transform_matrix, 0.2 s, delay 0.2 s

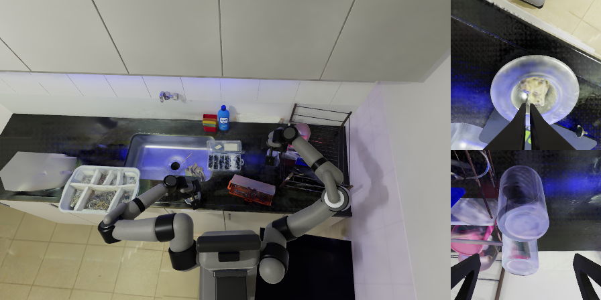R 481 -232 227, 25 -16 -95, 26 96 -10, 89. L 319 183 43, 1 -1 -100, -35 94 -1, 4. Camera -92 -3 1282, 47 0 -88, -4 -100 -2
right matrix: -0.935 0.255 0.247 0.481 0.219 0.962 -0.164 -0.232 -0.280 -0.099 -0.955 0.227; gripper: 0.089
left matrix: -0.937 -0.349 0.010 0.319 -0.349 0.937 -0.006 0.183 -0.007 -0.009 -1.000 0.043; gripper: 0.004

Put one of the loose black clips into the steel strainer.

right matrix: -0.935 0.255 0.248 0.481 0.219 0.962 -0.165 -0.232 -0.280 -0.100 -0.955 0.226
left matrix: -0.938 -0.346 0.002 0.316 -0.346 0.938 -0.002 0.183 -0.002 -0.003 -1.000 0.030; gripper: 0.021
